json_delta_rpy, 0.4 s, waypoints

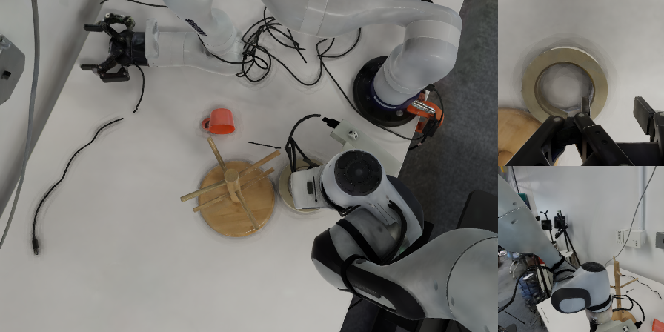R 473 -161 80, -1 -1 -100, -96 27 1, 50. Camera 573 24 1252, 6 -15 -99, -92 -40 0

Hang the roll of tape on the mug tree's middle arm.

{"arm": {"position": {"x": 6.9, "y": -2.4, "z": -13.7}, "rotation": {"roll": 0.4, "pitch": -0.9, "yaw": 1.0}}}
